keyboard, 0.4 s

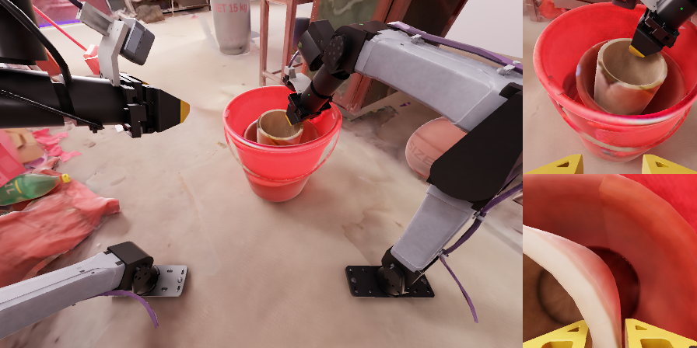R 96 313 462, -29 88 38, 86 7 50, 12. L -142 163 287, 64 41 65, 74 -9 -66, 25. Camera 562, -1 77 64, 100 1 0

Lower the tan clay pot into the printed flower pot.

R> a6 f21 s1 k1 l1 x12
